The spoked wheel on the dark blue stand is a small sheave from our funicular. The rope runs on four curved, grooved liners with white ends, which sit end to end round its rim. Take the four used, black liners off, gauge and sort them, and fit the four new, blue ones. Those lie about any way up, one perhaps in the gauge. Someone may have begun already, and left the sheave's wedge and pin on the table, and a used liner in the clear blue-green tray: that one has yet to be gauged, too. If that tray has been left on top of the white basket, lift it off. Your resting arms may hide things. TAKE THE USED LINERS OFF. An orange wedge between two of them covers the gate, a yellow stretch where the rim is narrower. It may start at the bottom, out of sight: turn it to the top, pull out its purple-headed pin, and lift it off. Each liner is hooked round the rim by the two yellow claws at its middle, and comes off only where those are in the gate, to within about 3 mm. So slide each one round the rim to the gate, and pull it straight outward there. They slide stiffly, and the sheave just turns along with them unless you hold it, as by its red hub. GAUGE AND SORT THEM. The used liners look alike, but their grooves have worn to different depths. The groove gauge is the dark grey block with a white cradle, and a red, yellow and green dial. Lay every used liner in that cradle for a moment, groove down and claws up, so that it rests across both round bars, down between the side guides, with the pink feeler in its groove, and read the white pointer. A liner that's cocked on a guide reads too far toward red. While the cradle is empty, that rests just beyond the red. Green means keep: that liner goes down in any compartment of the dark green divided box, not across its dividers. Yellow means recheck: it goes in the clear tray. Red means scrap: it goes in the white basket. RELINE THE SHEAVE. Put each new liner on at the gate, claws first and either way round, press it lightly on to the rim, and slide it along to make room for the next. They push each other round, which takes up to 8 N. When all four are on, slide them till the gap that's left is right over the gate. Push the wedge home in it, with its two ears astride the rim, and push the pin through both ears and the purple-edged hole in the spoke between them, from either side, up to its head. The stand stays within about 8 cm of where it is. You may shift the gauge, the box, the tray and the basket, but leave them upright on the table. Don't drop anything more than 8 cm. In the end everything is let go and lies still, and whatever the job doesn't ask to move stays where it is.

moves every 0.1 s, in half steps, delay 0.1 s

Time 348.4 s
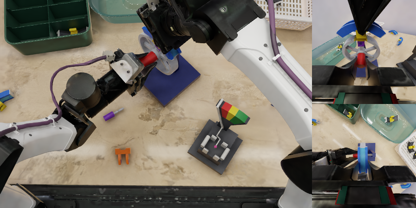C571 R503652346459578548576501565030 L499672344575500566565514425024

R502486497505500503490 L496502502
R502482497505500503490 L496504502
R502476497507500504490 L497504501
R501472498507500504490 L497504501
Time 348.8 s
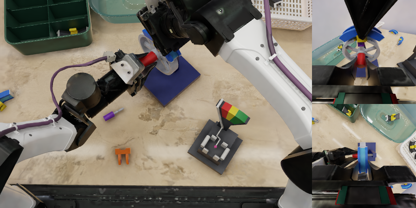C571 R503655347459578547576501565030 L499672344575500566565516426024

R501472498507500504490 L496504502
R502470497507500504490 L496502502
R502470497509500505490 L497504501
R502470497507500504490 L497502501
R501474498507500504490 L496504502
R500484500 L496502502
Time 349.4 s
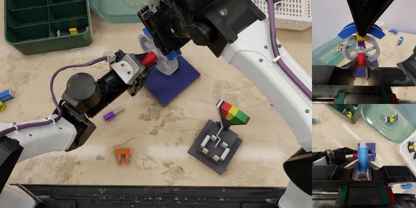C571 R503652346458577548576501565030 L499672344575500566565516426024

R498496503 L497502501
R498502503 L497502501
R498504503 L496504502
R498504503 L497504501
R499504502 L496502502
R499504502 L497504501
